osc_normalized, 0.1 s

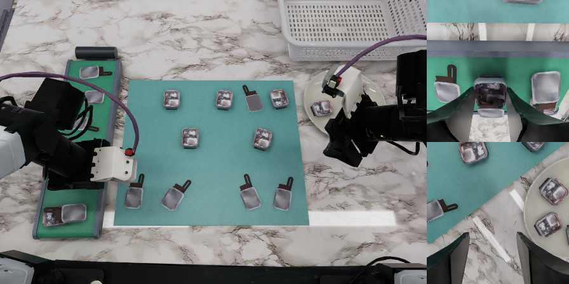R 279 -230 111, 34 53 -78, 83 -55 -1, 59. L 206 264 55, 3 -19 -98, -100 -2 -3, 38. Camera 7 3 704, 40 0 -92, 2 -100 1

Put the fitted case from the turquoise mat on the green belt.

[0.000, 0.000, 0.000, 0.000, 0.000, 0.000, -0.35, 0.000, 0.000, 0.000, 0.000, 0.000, 0.000, 0.39]
